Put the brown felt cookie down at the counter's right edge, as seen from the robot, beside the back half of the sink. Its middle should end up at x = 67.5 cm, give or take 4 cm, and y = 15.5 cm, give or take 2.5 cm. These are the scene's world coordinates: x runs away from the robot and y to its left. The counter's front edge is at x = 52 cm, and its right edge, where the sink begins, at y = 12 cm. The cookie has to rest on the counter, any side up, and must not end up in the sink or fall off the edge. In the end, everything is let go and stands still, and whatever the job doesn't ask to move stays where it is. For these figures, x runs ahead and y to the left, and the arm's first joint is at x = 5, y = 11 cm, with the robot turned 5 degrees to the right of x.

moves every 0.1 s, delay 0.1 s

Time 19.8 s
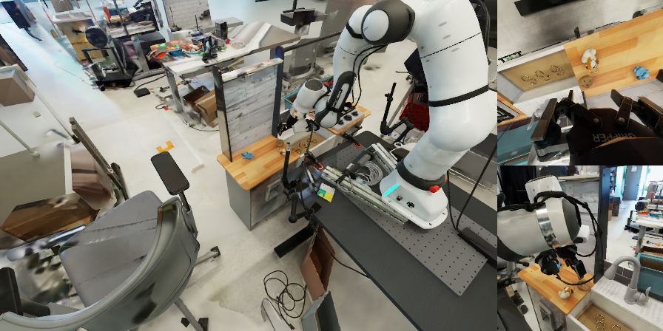C549 R550692471483596523407492465089e600540416

R500497499
R500497499
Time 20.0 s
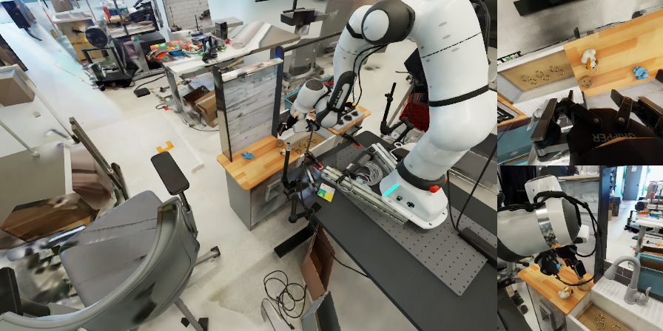C549 R550692471483596523407492465089e600540416

hold
hold
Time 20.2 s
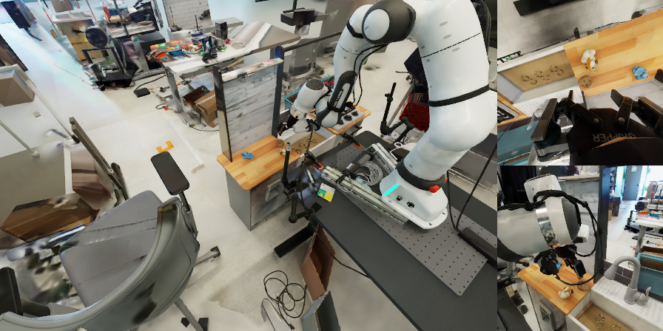C549 R550691471483596523407491465089e600539416

hold
hold
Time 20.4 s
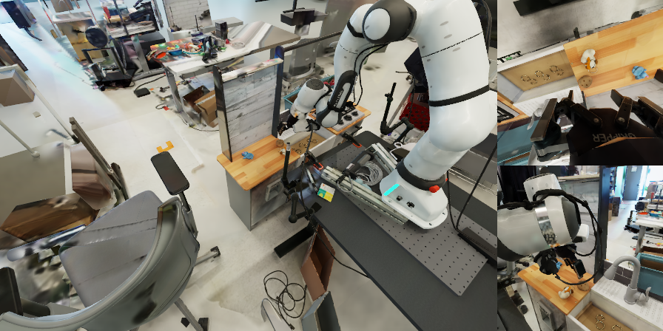C549 R550691471483596523407491465089e600539416

hold
hold
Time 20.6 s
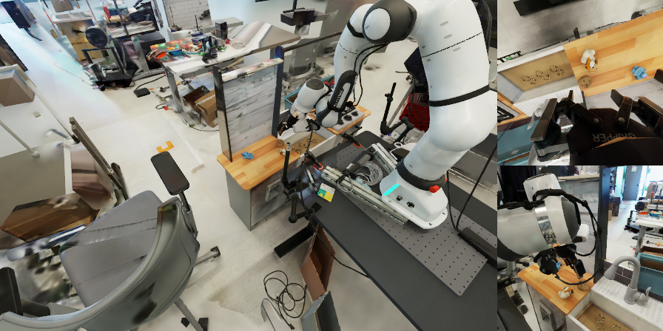C549 R550691471483596523407491465089e600539416

hold
hold
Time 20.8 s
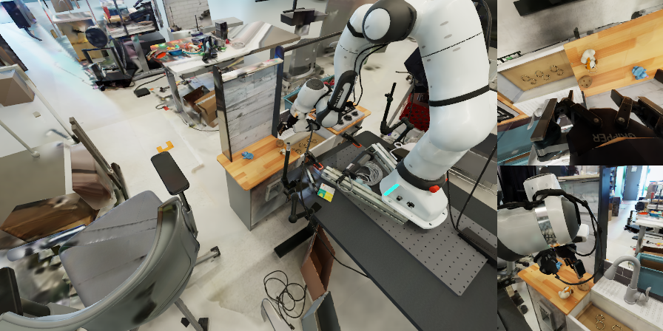C549 R550691471483596523407491465089e600539416

hold
hold
